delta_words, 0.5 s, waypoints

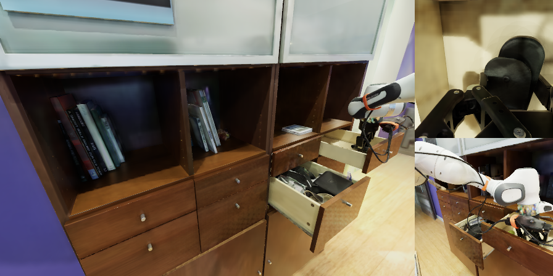R 827 412 834, 14 99 10, -87 17 -45, 57. Camera 309, -2 34 94, 100 6 0

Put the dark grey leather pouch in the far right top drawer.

R left 1 down 3 away 3 tipaway 0 close 40
